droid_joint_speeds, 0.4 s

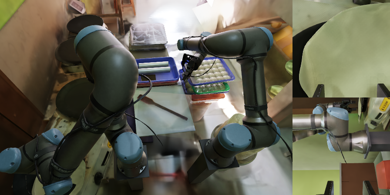R joints -84 -138 -76 -148 134 -91, 442 -132 269, -77 64 0, 0 -1 -100, 41. L joints 28 -86 -138 -55 84 -146, -2 574 168, 15 -12 -98, -98 10 -17, 70. Camera -260 182 1013, 60 -6 -80, -10 -99 0

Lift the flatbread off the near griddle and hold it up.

[0.00, 0.00, 0.00, 0.00, 0.00, 0.00, 0.54, 0.06, 0.00, 0.05, -0.03, 0.02, -0.69, 0.20]
